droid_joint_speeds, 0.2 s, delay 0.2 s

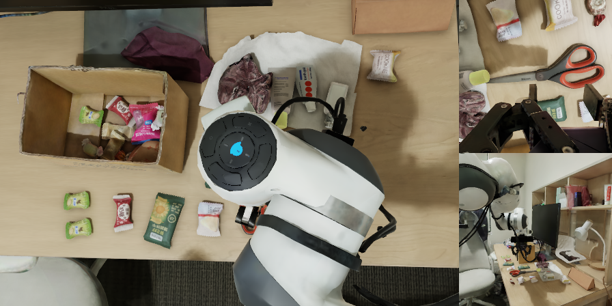R joints -48 51 73 -116 -59 120 -7, 562 176 116, 3 0 -100, -89 46 -3, 54. Camera 469 132 868, 19 12 -97, -14 -98 -15

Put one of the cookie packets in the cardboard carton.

[-0.20, 0.07, -0.03, -0.15, -0.14, -0.01, -0.44, 0.38]
